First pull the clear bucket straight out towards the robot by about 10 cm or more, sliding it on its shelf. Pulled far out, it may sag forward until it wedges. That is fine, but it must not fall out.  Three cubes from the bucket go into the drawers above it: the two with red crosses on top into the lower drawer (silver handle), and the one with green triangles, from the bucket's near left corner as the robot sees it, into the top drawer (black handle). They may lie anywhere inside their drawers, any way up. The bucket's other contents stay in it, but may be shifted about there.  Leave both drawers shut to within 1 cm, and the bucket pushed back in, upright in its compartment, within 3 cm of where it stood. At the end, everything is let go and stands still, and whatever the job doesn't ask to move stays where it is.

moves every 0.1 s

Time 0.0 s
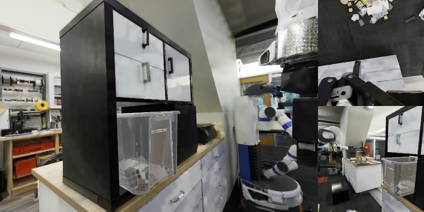C498 R564524310501599511425508435088e677433275

R492495510501494501500
R485490520502488501500
R477484531503483502500
R472481538503480501500
R473482536503482501500
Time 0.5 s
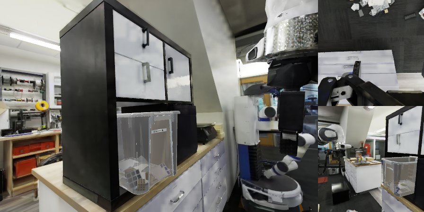C498 R559521317497599514435509424088e675431277

R472482537503481500500
R470481538504480500500
R472482534504481500500
R471481536505481500460
R471481538505480500460
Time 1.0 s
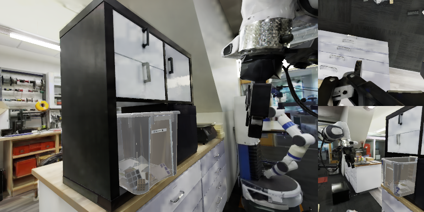C498 R551515327493598517452511413085e669429282

R473482535505481500460
R472482537505481500465
R471481539506480500475
R473482536506482500484
R472481538507481500493
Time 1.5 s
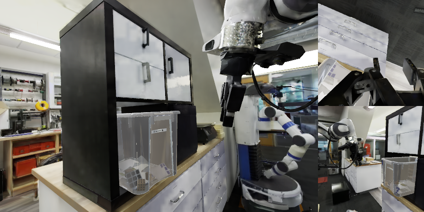C498 R543509339487597521473517405041e663427287

R470480539507480500500
R472481537507482500500
R472481538507481499500
R471481540508481499500
R472482537507482499500
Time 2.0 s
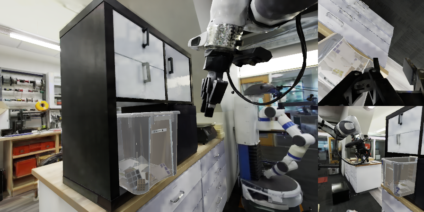C498 R534503351481595525494525403041e657425292

R471481539508482499500
R470480541509481499500
R472482538508482499500
R471482540509481498500
R470481542509480498500
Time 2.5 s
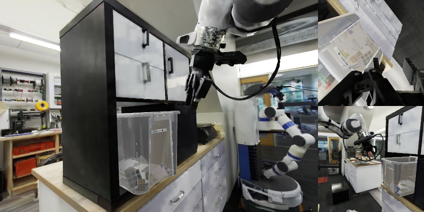C498 R525496364475592530517534408041e650425298

R473483538509482498500
R471483540509481498500
R471484539509481497500
R474486535508483497500
R476489533506483496500
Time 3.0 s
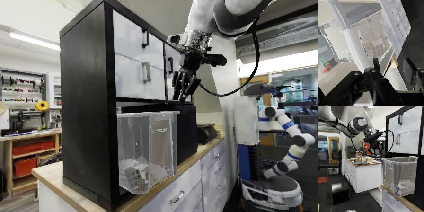C498 R517491375471590532538541417041e643425303

R478492529505484496500
R480493526504485496500
R482494521503487496500
R486495515502490497500
R488497512500490497500
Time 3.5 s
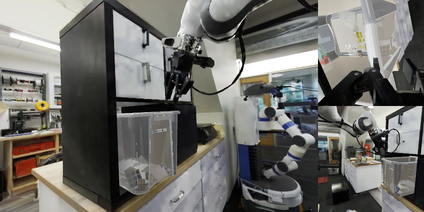C498 R511490383470590532552544427041e638426307

R490498510499490496500
R491499511499489495500
R492499510498490494500
R492501509497488493500
R492502507497487493500
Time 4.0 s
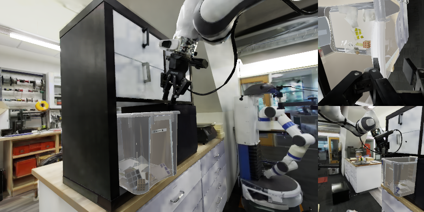C498 R509490385471591529563541434041e634427310

R494501506497490495500
R495500505498494496500
R497498503498497498500
R498497502498498498500
R499497502
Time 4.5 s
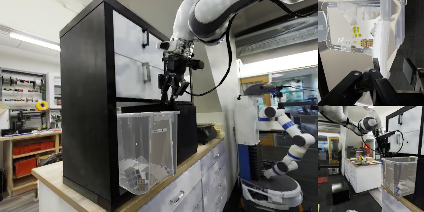C498 R508491386472592526568538437041e632428312

R499498501
R499498502
R499499502
hold
hold
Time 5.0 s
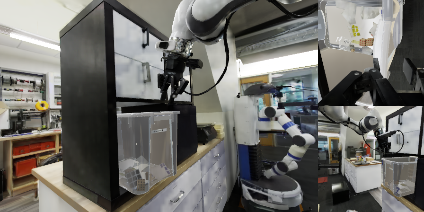C498 R508490387473593524569536437041e630428313

hold
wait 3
R499507502
R497515504
R495522506
R493527508
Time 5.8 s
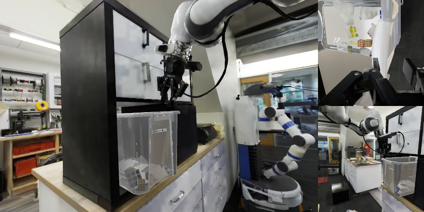C498 R507494387474594523569535437041e629429314

R491528509
R490528510
R492524508502500502500
R493521507502500503500
R495513505502500503500
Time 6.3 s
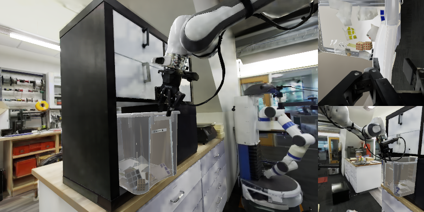C498 R505503390475594523569534436041e625431316

R497507503502500502500
R499503502502500502460
R499501501502500502460
R499500501502500502464
R499500501502500502473
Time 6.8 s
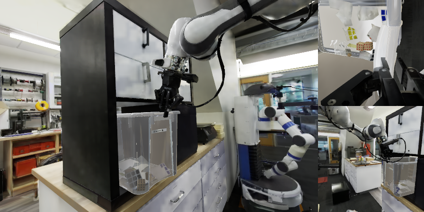C498 R504504390474594523569534436017e625431317

R500501501502500502482
R500501501502500502485
R501501501502500501485
R501501501502500501484
hold
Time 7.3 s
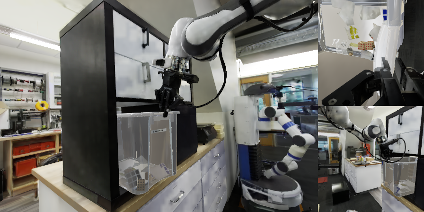C498 R504504390472593524569537437016e625431316

hold
hold
hold
R508501497
R514500493
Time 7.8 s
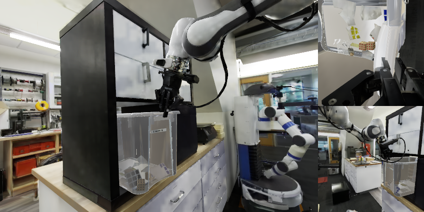C498 R504504390472593525569538438016e627430316

R526500486499499499490
R538499479
R548499473499498499490
R554500469499497499490
R545500473499497499490
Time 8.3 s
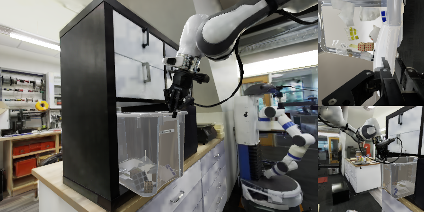C498 R514505385471592526569539439016e635427310

R544503472500496501490
R543506471501496504490
R534505476501497504490
R537508474502497505490
R539510472503497506490
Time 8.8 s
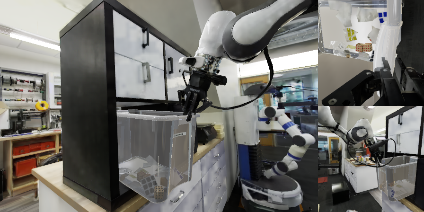C498 R526508378467590529569544442016e647425302

R532508477502498505490
R535511476503498506490
R536513476504498507490
R529509480503498506490
R529511481504499506490
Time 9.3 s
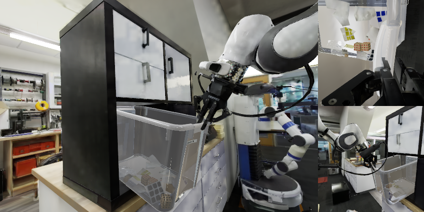C498 R536515371460586532566551445016e657425295

R527509483504499505490
R524508486504499505490
R521507488504500505490
R518506490504500504490
R516506491503500503490
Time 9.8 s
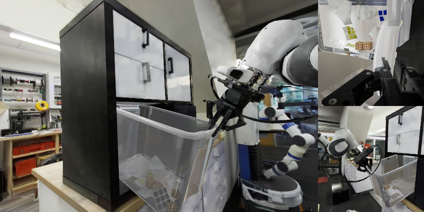C498 R542520366454582534564558449016e663426291

R514505492503501502490
R511503494
R510503495502501501490
R510504496
R510504496501501501490
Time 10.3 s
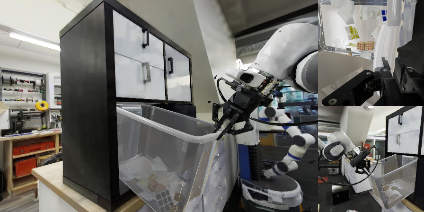C498 R545523364451579536562561451016e665427288

R509505496501501501490
R508503497
R506502498
R505500499
R504499500
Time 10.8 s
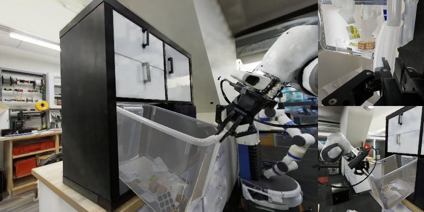C498 R547524363449578537561563451016e666427287

R503499500
R502499500
R502498501500501499540
R502498501500501499540
R501498502500501499540
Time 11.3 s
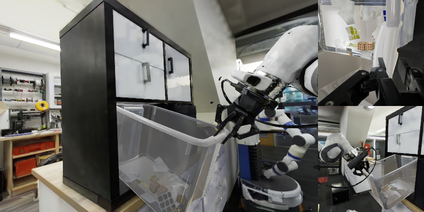C498 R548524363450578537561563451031e666427287

R500497501500501499536
R499497501500501500527
R499497501500500500519
R498497501500500500510
R498498501
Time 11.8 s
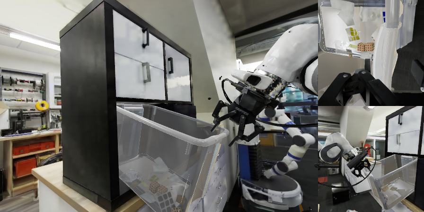C498 R548524363450578538561562451063e667427286

R498499501
R498499501
hold
hold
hold
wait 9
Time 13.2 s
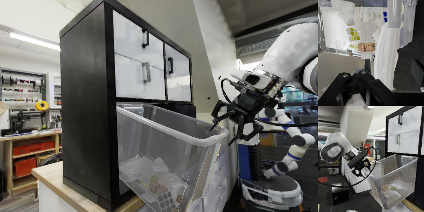C498 R548523363451578538561562451063e667427286

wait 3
R504494496
R508487492
R514478488
R520471484
R521469484498500497500
R521471484496501495500
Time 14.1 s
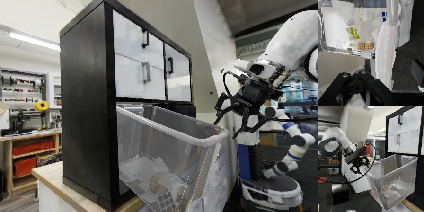C498 R551517361453580537562560449063e674430283

R508466493492506495500
R495461501489512497500
R479455511488517503500
R468454517489519508500
R461456522491520511500
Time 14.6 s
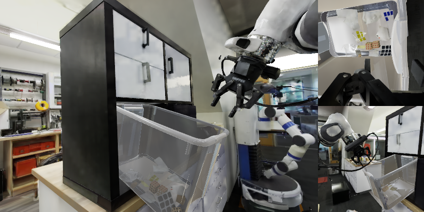C498 R548500363457583536552555434063e677431282

R459460525491521513500
R458461526492521515500
R458461527492521516500
R457460527493520518500
R456459527493519519500
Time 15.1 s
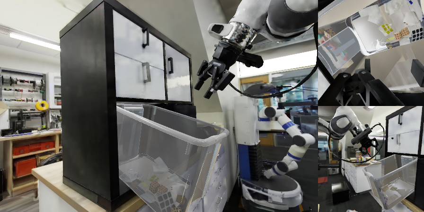C498 R536484373451577541522556420063e667427285

R456459527493518520486
R456459527493518521486
R456458527493517521489
R456459527492517521500
R457459526491516522500
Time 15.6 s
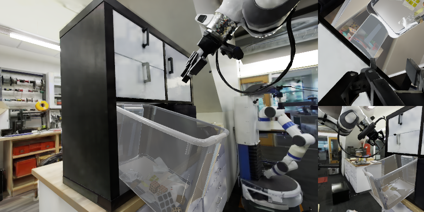C498 R523468383444568547490551414049e657426289

R457459526490515522500
R457459526489515522500
R458460526488514522500
R458461525487514521500
R458463525486514521500
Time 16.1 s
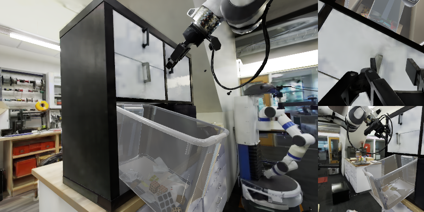C498 R511453392437559550462533414049e648425296

R460467523484514518500
R463472522482513516500
R470482517480512510500
R476489513479511506500
R480496509484508503500
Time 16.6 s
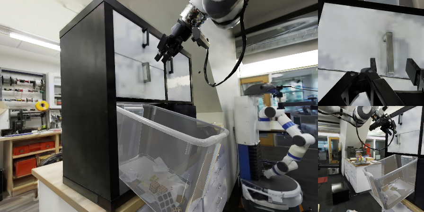C498 R502445399437560548445508417049e640426305

R482501506489505502500
R484505505493502501500
R486507504495501500500
R488507504496501500500
R489506503497501500500
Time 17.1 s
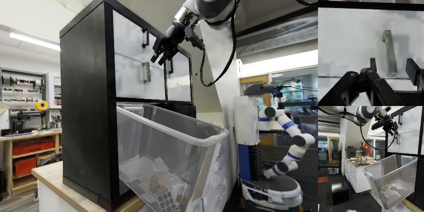C498 R498446401438563546442501419049e636427309

R491504501
R493503500
R495502499
R496501498
R497501498
